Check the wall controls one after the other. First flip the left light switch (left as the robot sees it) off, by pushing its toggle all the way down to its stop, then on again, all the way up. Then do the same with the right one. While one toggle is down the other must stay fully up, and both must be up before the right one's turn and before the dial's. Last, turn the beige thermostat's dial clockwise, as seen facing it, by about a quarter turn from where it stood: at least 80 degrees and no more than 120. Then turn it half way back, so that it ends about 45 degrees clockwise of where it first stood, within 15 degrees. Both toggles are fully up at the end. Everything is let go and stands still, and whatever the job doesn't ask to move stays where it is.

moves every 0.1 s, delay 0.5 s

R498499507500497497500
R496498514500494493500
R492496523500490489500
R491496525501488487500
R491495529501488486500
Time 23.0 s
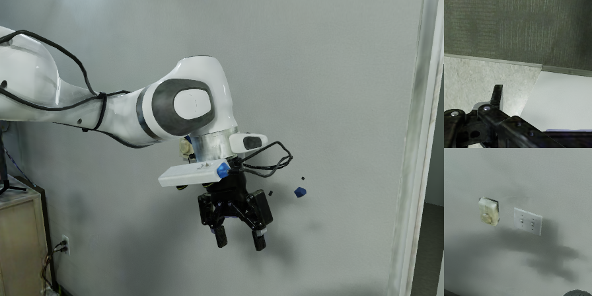C514 R509587405523596484429528564089e401515337

R491496531501489486500
R491495533500488486500
R492495533500488486500
R492495532501488486500
R492495533501488486500
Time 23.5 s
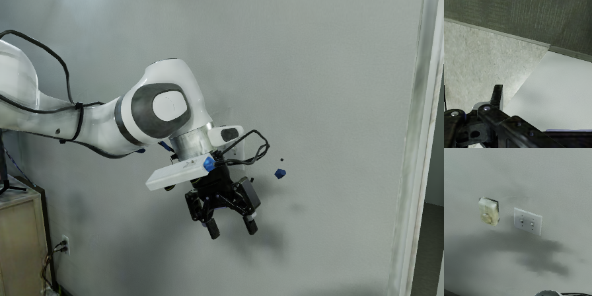C514 R506585416543590491424541551089e397517334

R492495532501488486500
R492494532501489486500
R493494533501489486500
R493494534501488486500
R494496534501488487500
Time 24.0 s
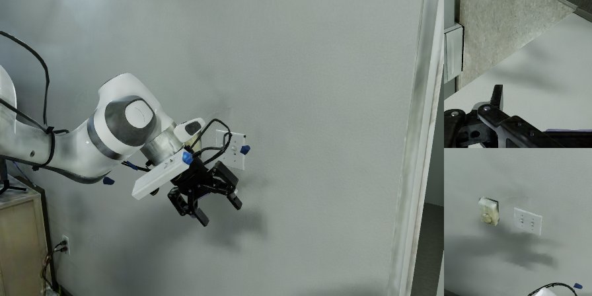C514 R501582435565576505427560534089e393517334

R495496534501488487500
R494494535501488486500
R494494536501488486500
R495494535501488486500
R495494535501488487500
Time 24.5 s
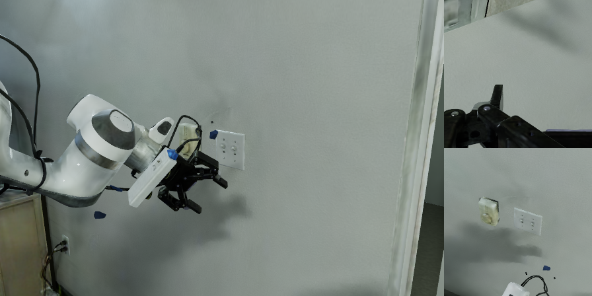C514 R496579452578558522438576519089e391517338

R495494536501488487500
R495494537501488486500
R495494537501487486500
R496494536501487486500
R496494536502488487500
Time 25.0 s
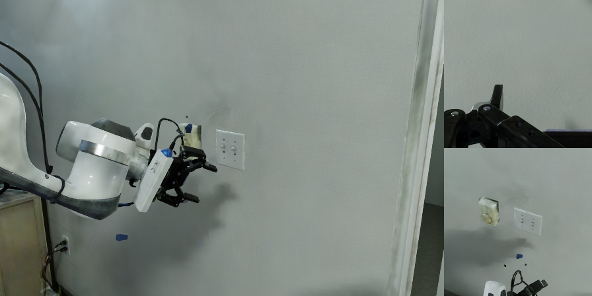C514 R492576470583538541456589507089e392516346

R495494537502488487500
R494495537501488487500
R496494536501489488500
R497495533501491492500
R498496529501494495500
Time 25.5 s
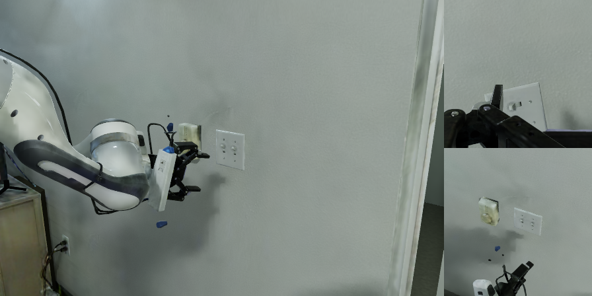C514 R489573489579517560478598501089e400515355

R499496522500496496500
R498497513500498497500
R498498510
R499497510
R499498512
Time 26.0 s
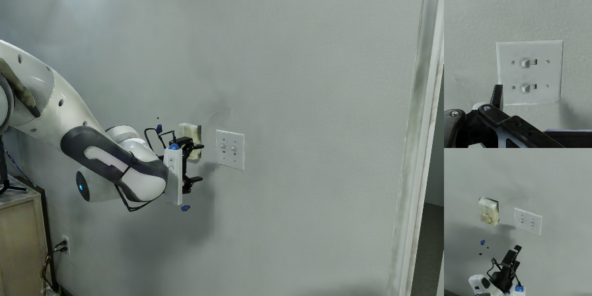C514 R487571506569503572496600500089e410515363

R500500510500499499500
R500499508
R499498508
R499498509
R499499509
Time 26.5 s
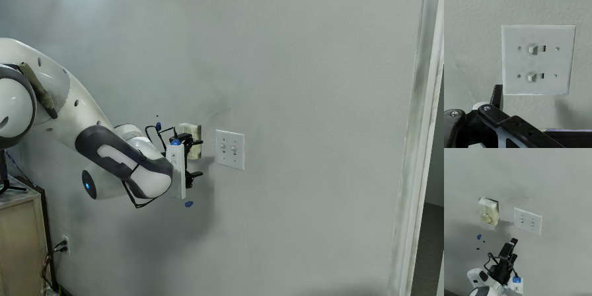C514 R486570512567501574498600500089e415516366

R500500505
R500499502
hold
hold
hold
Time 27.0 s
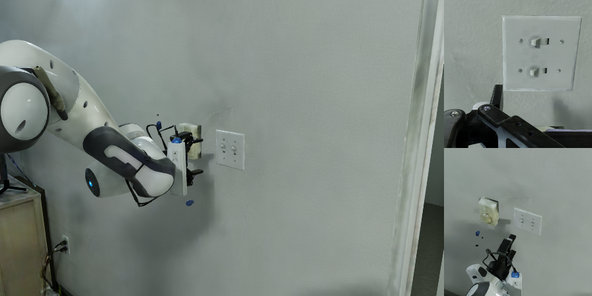C514 R486570516567501575499600500089e418516368

hold
R504499508500500499460
R507498516500500499460
R514499528500500500460
R518499533500500500460
R512499522500500500465
R513500520500500500475
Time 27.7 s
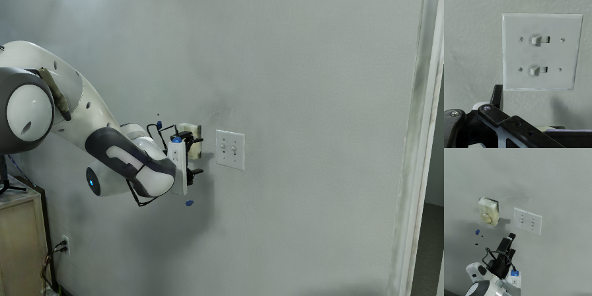C514 R486569517567500574500600500087e420517371

R515498520500499500484
R516499521500499500494
R513503516
R508500511
R506499509
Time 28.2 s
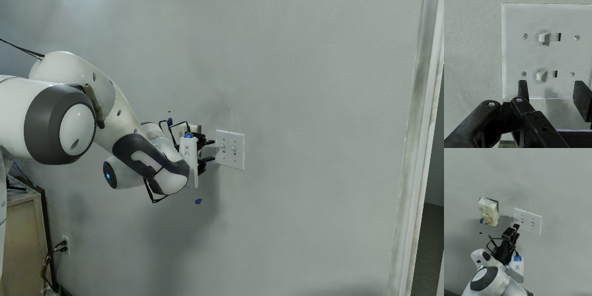C514 R492569529567500574500600500038e430522378

R507504507
R503507504
R500508502
R500509501
R501509500
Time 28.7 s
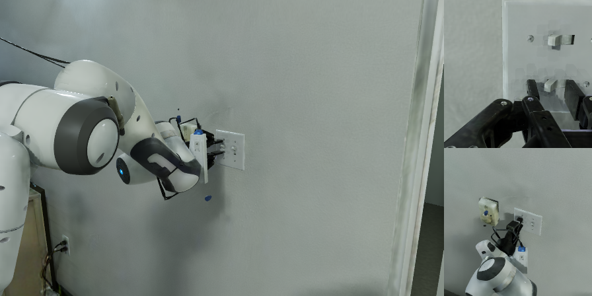C514 R499568536567500574500600500032e436525383

R501510500
R501510501
R501511501
R501509501
R500506501
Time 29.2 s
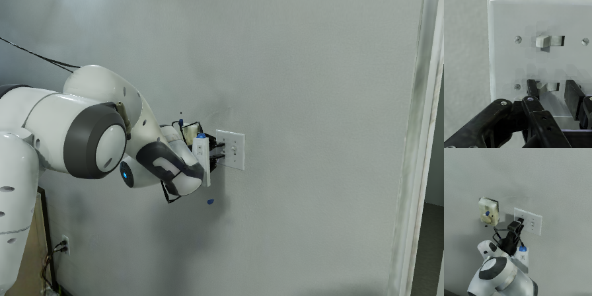C514 R499571537567500575500600500032e438527385

R500504500
hold
hold
hold
R500495500
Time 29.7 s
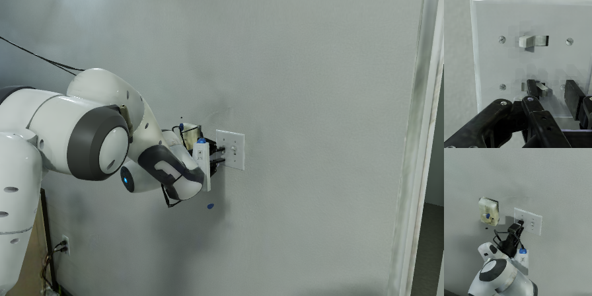C514 R499575537567501575500600499032e438527385

R499490500
R499486500
R500487500
R501489500
R501490500
R501487500
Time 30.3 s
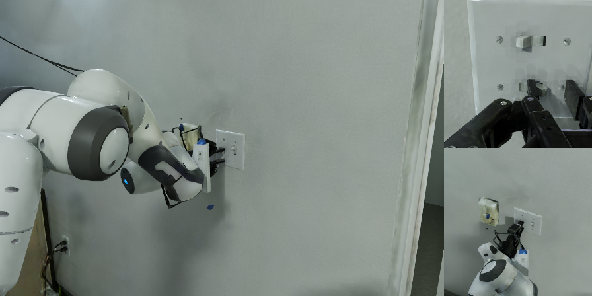C514 R499574537567500575500600500032e438527385

R501485500
R501491500
R500498499
hold
hold
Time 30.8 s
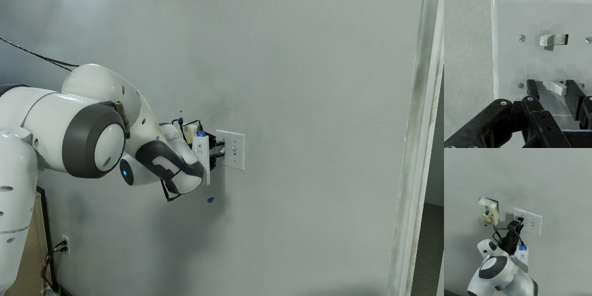C514 R499568538566500575500600500032e437526384

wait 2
R503503496
R506506492
R511506487
R513504486
R514503487
R513503489
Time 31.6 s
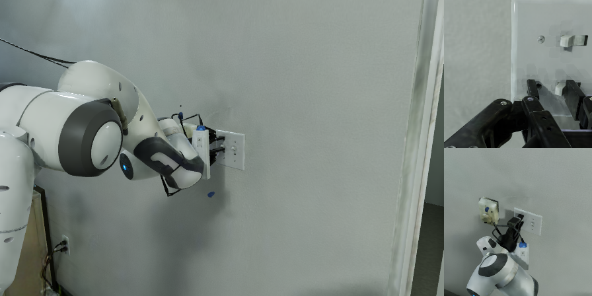C514 R500566537567500575500600500032e436525383

R507502494
R503505497
R501508499
R502507499
R502506500
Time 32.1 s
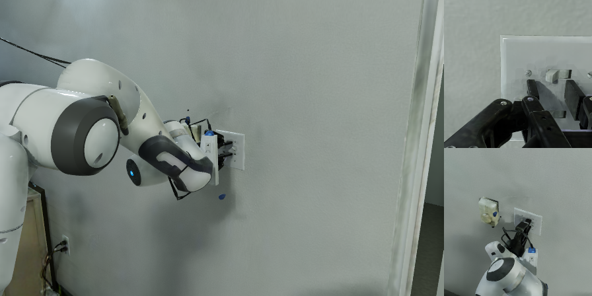C514 R507569531567500574500600499032e436525381

R500507501
R500510501
R500510501
R501511501
R501507501
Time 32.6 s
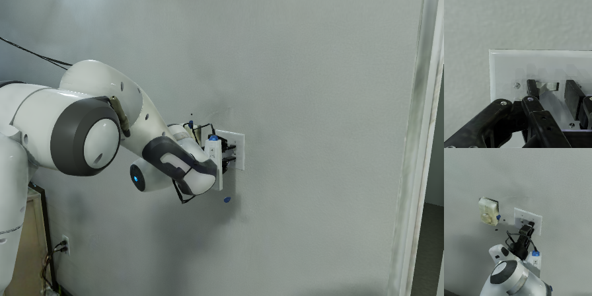C514 R508571530567500575500600499032e437525381

R500506501
R500504501
R500502501
hold
hold
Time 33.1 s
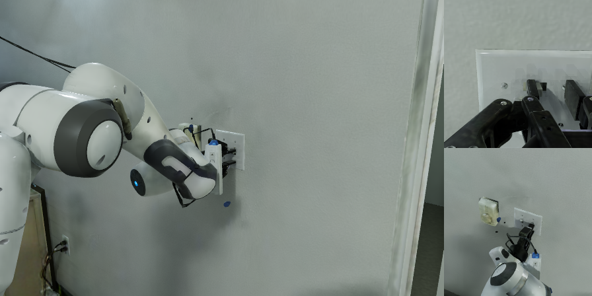C514 R508575530567501575500600499032e438525381

hold
R500495501
R500490501
R500486501
R499486499
R500488499
R500490499
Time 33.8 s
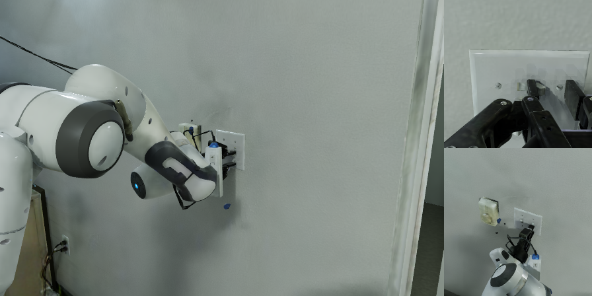C514 R508575530567500575500600500032e438525381

R501488500
R501487500
R501493500
R500497500
hold
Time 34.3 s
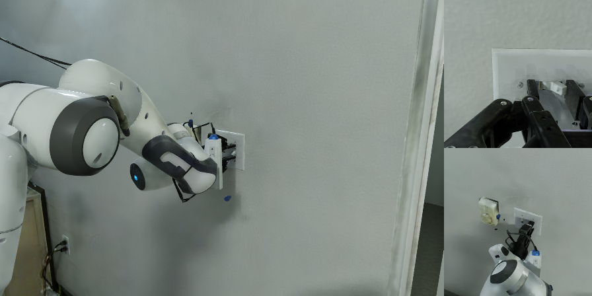C514 R507570530566501575500600499032e436524381

hold
hold
hold
R495500495
R489500491
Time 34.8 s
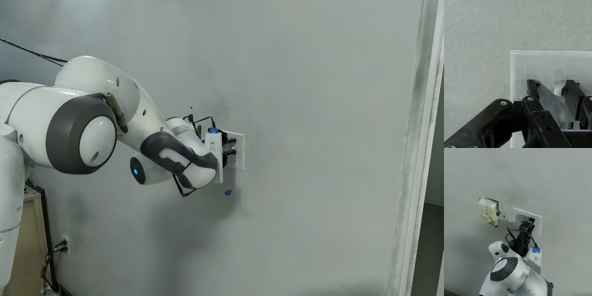C514 R508566530566500575500600500032e436524380

R476502489500500500528
R468503491500500500528
R464505500501501500526
R467504506501501500517
R469505509500501500508
R470506511
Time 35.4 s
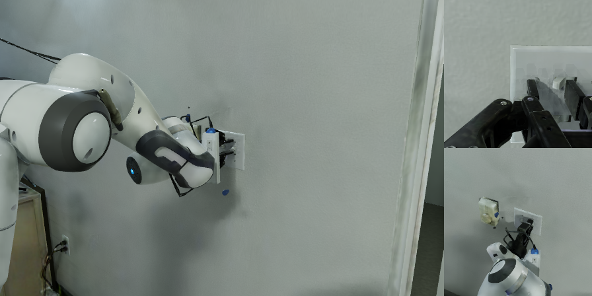C514 R503566527566501575500600499034e433522378

R470506514
R470506517
R473507520
R476506521
R478505520
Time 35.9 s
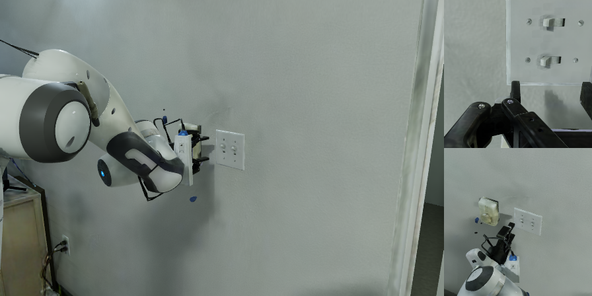C514 R485568530566501575499600500060e427521378

R486503513
R491502512
R494503513
R493503515
R494503512
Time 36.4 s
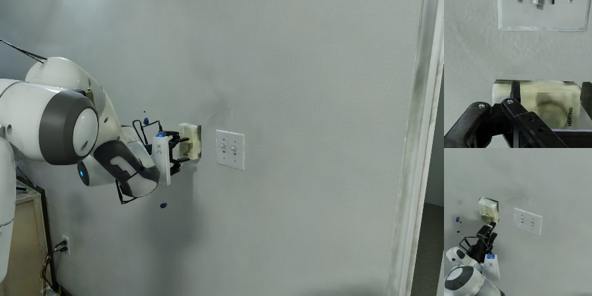C514 R470571540566501575499600500060e427523383

R496501509
R497501507
R497501507
R496501507
R496502507
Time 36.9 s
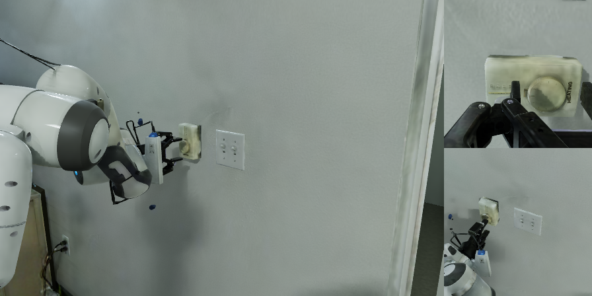C514 R465572546566501575500600500060e429526389

R497502506
R500501503
hold
hold
hold
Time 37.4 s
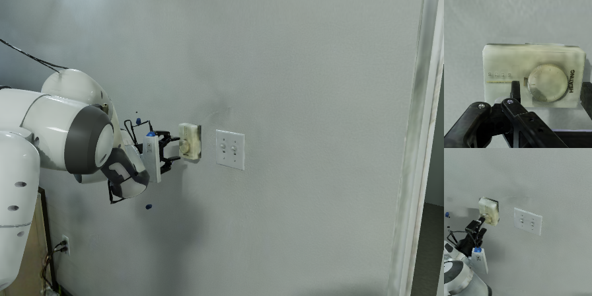C514 R463573549566501575500600500060e430528391

hold
R504501504
R506502508
R507501509
R505500508
R503499506
R504500507
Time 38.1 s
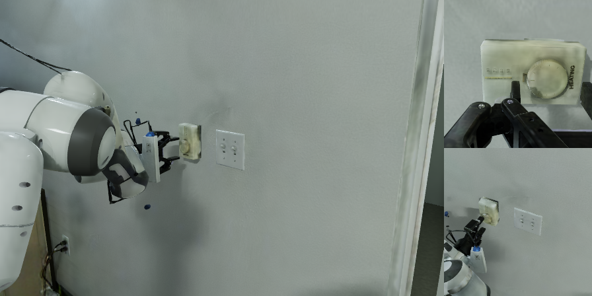C514 R463573550567501575500600500060e430529393

R503501506
R503500505500499500492
R501499504500499500492
R501499503500500499460
R501500502500500499460
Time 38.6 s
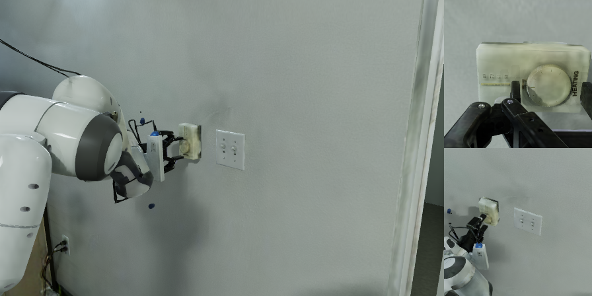C514 R466573553567501574499600500060e432531395

R500500501501500500460
R500500501501499500460
R500500501500499500460
R500500501500499500460
R500500500507500508490
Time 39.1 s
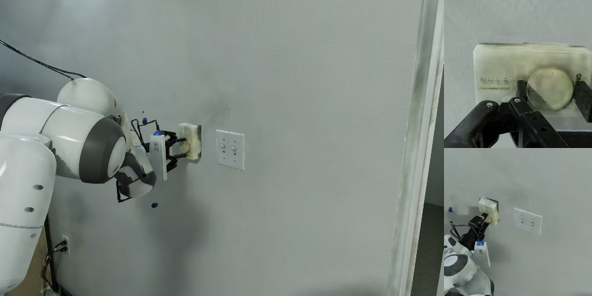C514 R467573555567501574500600499045e433532396

R500500500514500515490
R500500500521500523490
R500500500527500529490
R500501500529500531490
R500501500529500531490
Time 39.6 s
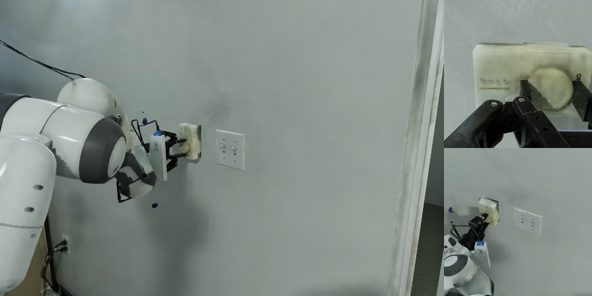C514 R467573555567501575495600504045e433533396

R500500500529500530490
R500500500529500530490
R500500501529500530490
R500500501529500531490
R500500501523500525490
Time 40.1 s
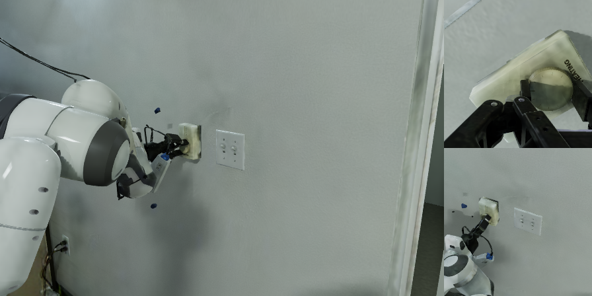C514 R468573555567501575447571546045e435533396

R500500501517500518490
R500500501509500509490
R500500501503500502490
hold
hold
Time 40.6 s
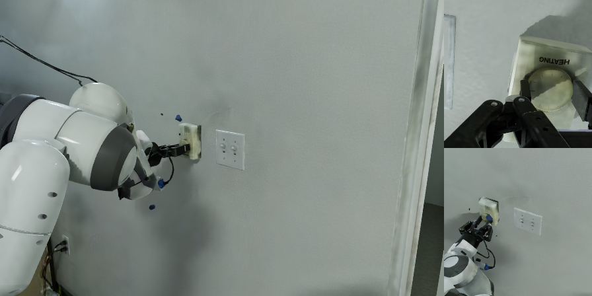C514 R468574555567500575426504567045e438534396

R500500501494500494490
R500500501488500487490
R500500500482500480490
R500500500477500475490
R500501500475500474490
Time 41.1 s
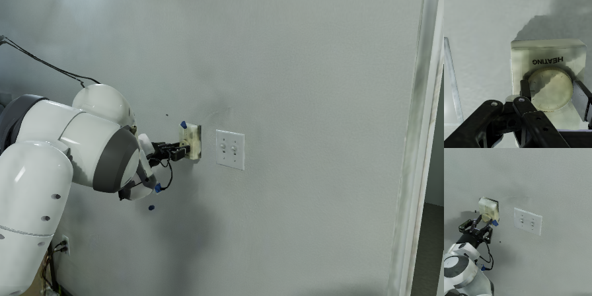C514 R468574555567500574426493567045e438534396

R500501500475500474490
R500501500480500480490
R500500500485500485490
R500501500492500492490
hold
